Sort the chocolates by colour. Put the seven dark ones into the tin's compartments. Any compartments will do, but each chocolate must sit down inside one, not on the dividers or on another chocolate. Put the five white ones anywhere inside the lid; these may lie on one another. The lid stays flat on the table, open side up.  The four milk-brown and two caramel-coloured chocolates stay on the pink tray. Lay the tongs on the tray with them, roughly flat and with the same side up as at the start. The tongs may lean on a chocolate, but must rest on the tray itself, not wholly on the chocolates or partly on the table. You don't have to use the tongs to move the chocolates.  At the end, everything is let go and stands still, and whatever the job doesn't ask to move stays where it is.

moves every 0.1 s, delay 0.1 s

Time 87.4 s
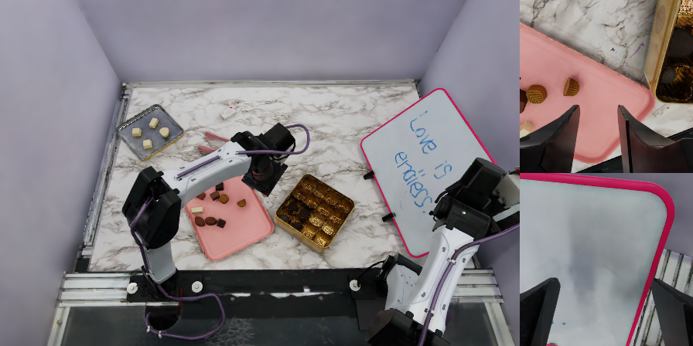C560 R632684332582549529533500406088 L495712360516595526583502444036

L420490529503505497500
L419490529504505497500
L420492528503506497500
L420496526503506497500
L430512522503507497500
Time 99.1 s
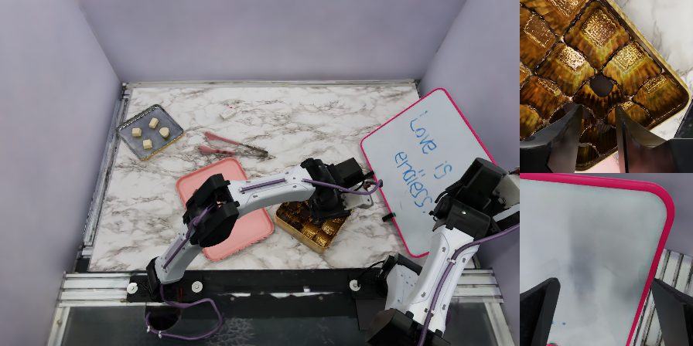C560 R632684332582549529533500406088 L538716340534594505511501401031

L413475501499516501500
L410488503499518501500
L413497501498521501500
L417500499498524500500
L418500498498525500500
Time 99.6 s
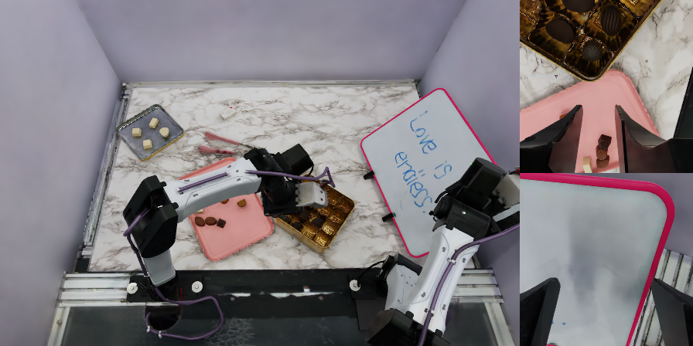C560 R632684332582549529533500406088 L507710341533595500495502400031

L417503497498525499500
L417507495497525500500
L428523492496524500500
L440537490495522501500
L465542489495518500500
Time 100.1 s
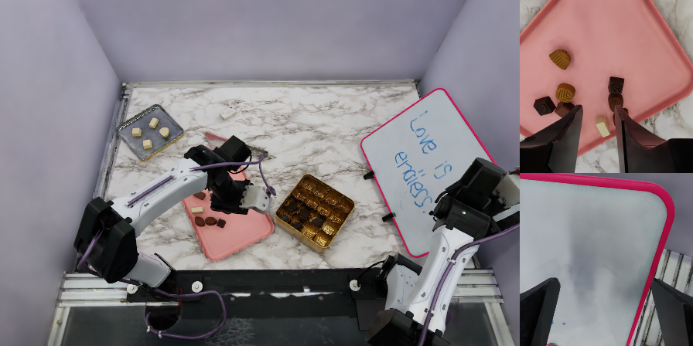C560 R632684332582549529533500406088 L473714342531595493472502404031

L485539492496514499500
L501522498499509496500
L506512501499505496500
L505506500498502497500
L503505498496500498500
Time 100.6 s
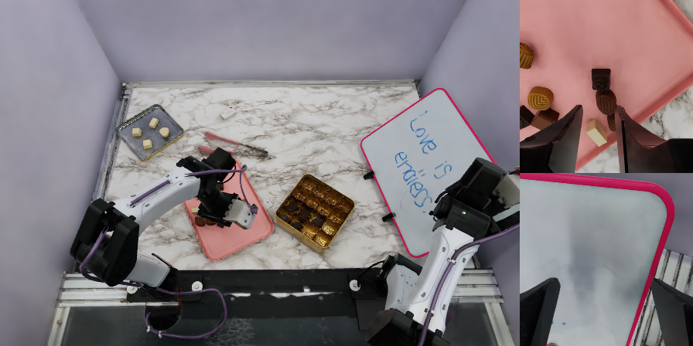C560 R632684332582549529533500406088 L469722341530595490460503408031

L501505496495500499500
L500505495494500499500
L500505495495499500500
L499503496496499500500
L499500497
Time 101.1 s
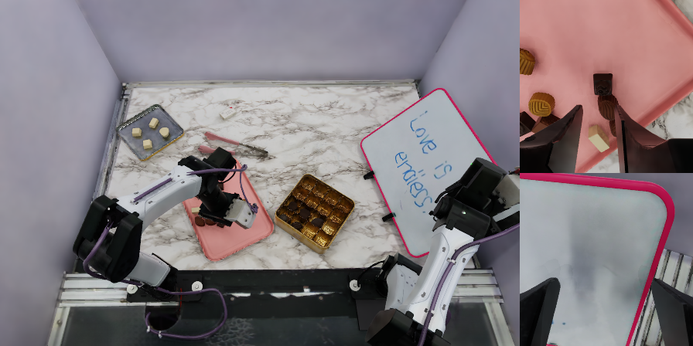C560 R632684332582549529533500406088 L470724341531594487460501409031

L499500497
L498500498
L498500498
L498500498
hold
hold
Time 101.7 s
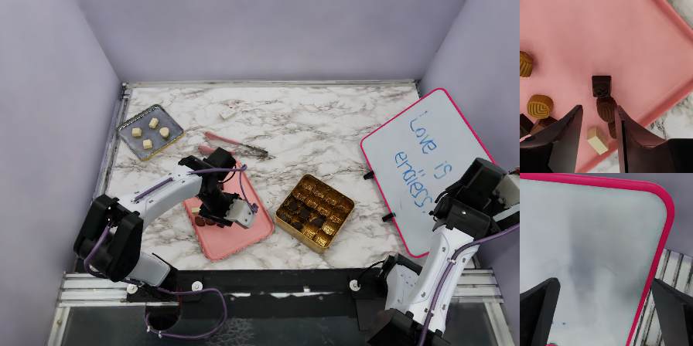C560 R632684332582549529533500406088 L470724340531594486460500408031

hold
hold
L501505503502499499500
L503510505503499498500
L502515504503498499500
L502518505503498499500
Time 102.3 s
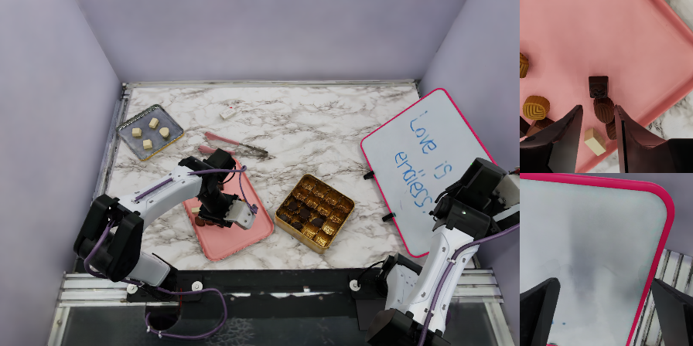C560 R632684332582549529533500406088 L469726340531594485460499408031

L503519506503499499500
L503519506
L502516504502499499500
L501513503501499500500
L501508503
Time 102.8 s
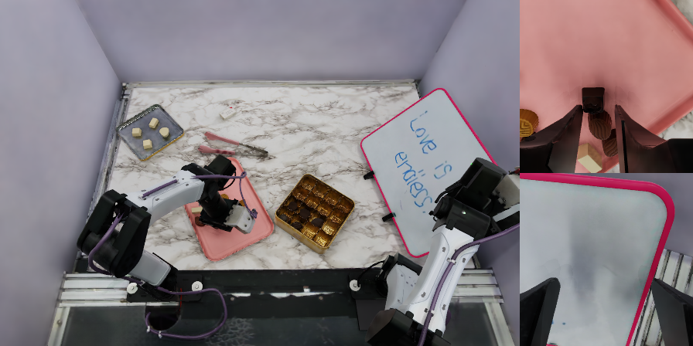C560 R632684332582549529533500406088 L469731339530594485461498408031

L501506503
L501504503
L501503503
L501503503
L501503503
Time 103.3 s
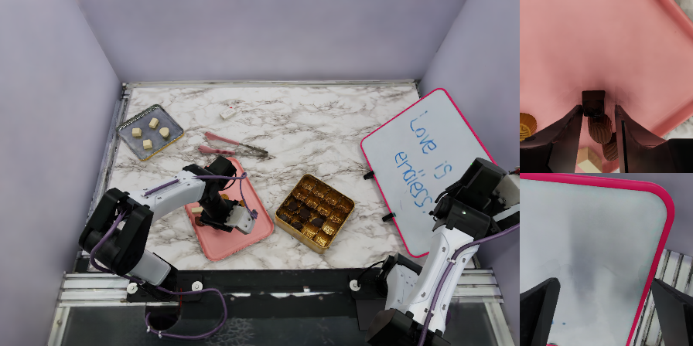C560 R632684332582549529533500406088 L469732339530594485461498408031

L501502503
L501501503
L500501502
hold
hold
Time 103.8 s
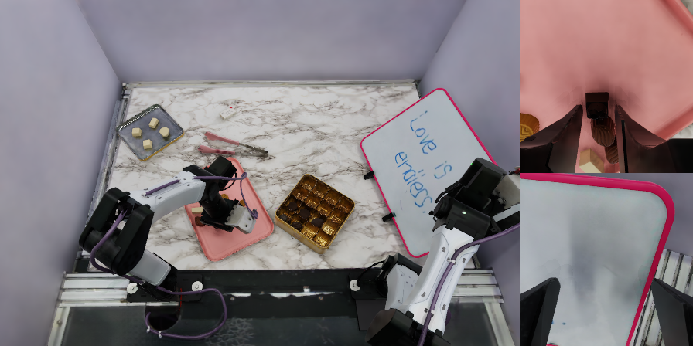C560 R632684332582549529533500406088 L469733340531594486461499408031

hold
hold
L499500500500500500479
L499500500500500500479
L499499501500500500484
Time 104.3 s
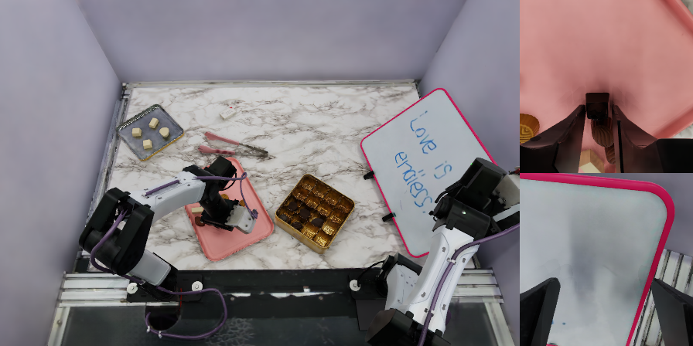C560 R632684332582549529533500406088 L469733340531594486461499408023

L500499501500500500490
L500487501500501500490
L501474501500501500490
L504450502
L509429505502503499490
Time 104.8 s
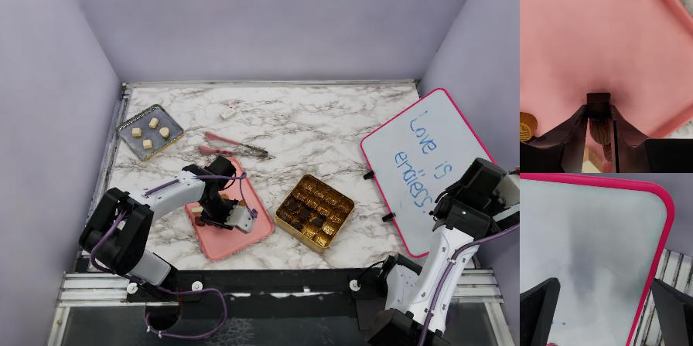C560 R632684332582549529533500406088 L469732340530594485462497408020

L530426511502505499490
L546436510500508500490
L562462509497510502490
L568484511495509504490
L570495514496508504490
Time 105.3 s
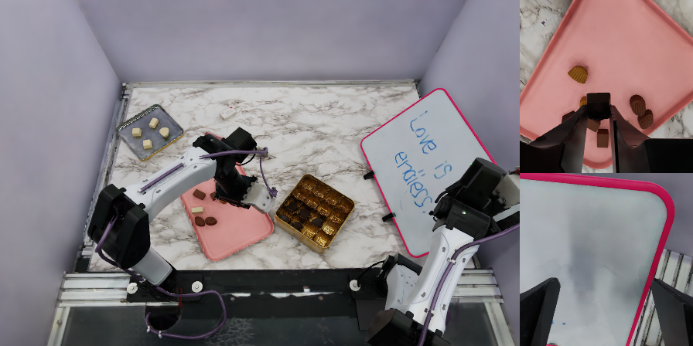C560 R632684332582549529533500406088 L488710348531594485452502412020

L573495519498508503490
L575492521500508501490
L576491521501508500490
L570497517500507501490
L564503514499507502490
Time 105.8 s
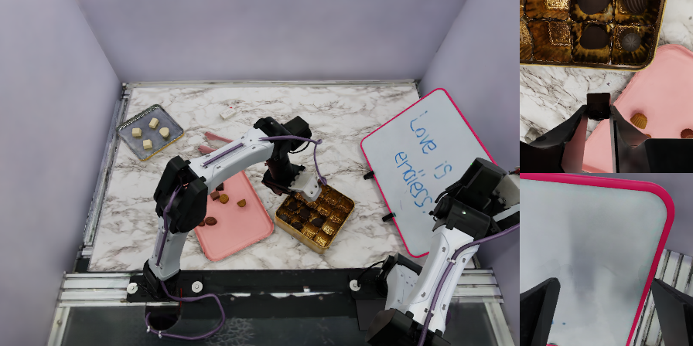C560 R632684332582549529533500406088 L519711359530594481443501418020

L540512506499505503490
L520517499498503503490
L501511491498501504490
L499500494
L500498496
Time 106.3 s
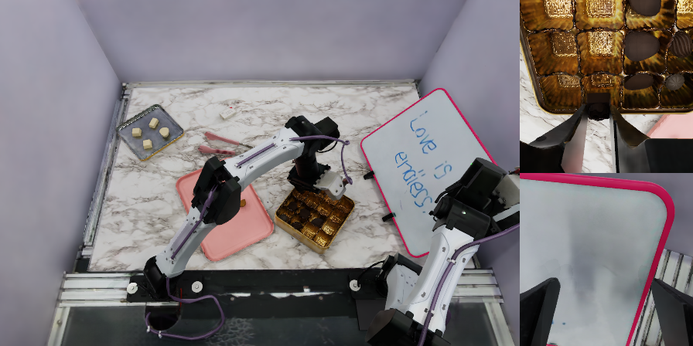C560 R632684332582549529533500406088 L530717361527594478440499420020

L501497496
L501497496
L501497496
L501497496
L500497497
L500497497
L500497498
L500497499
